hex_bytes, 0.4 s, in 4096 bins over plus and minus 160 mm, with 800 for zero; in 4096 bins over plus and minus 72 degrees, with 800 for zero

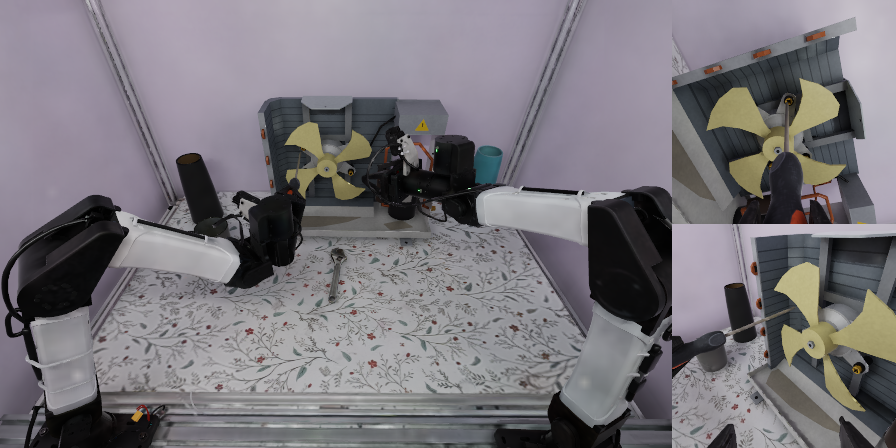R 84 380 628, -75 18 64, 65 2 76, 60. L -110 416 600, -1 0 100, 29 -96 0, 28. Camera 661, -1 64 77, 100 1 0

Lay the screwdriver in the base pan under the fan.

8008008008008008005B480D8097FA7DD811CCEFFF
